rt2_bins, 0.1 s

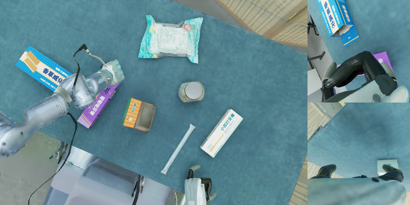R 264 -348 65, 37 -48 -79, 61 77 -18, 98, tips -12 74 131, -25 161 133, -25 77 86, -40 78 73, -56 70 69. L 450 146 85, -50 40 -77, 60 -48 -64, 97, tips 11 69 133, 25 154 140, 32 71 99, 44 75 81, 57 70 67. Camera 407 -81 1086, 5 2 -100, 39 -92 0

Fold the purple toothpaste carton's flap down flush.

0 128 128 128 128 128 128 4 128 128 128 128 128 128 128 128 128 128 128 128 128 128 128 126 128 122 128 128 128 1 128 128 128 128 128 128 128 128 128 128 128 128 128 128 128
